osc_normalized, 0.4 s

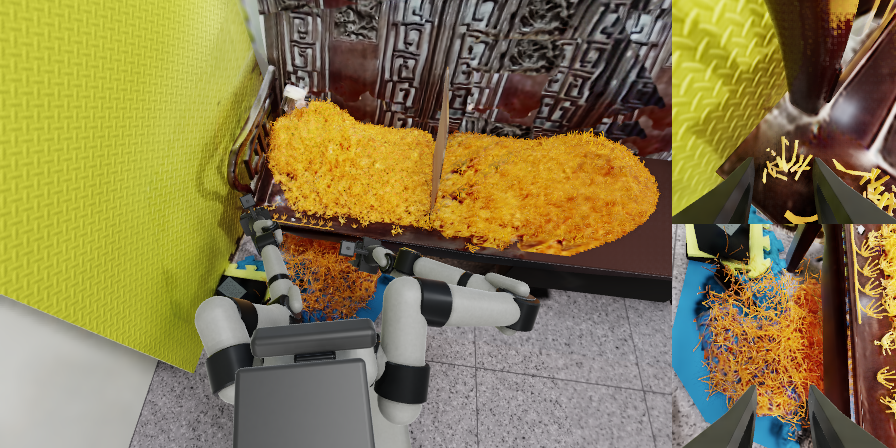R 371 -101 92, 35 55 -76, 94 -23 26, 32. L 604 237 13, 78 34 -52, 40 -92 0, 37. Camera -135 -32 1227, 48 -2 -88, -7 -100 -2

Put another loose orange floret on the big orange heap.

[0.000, 0.000, 0.000, 0.000, 0.000, 0.000, 0.24, 0.016, -0.004, -0.043, 0.000, -0.005, 0.000, 0.24]
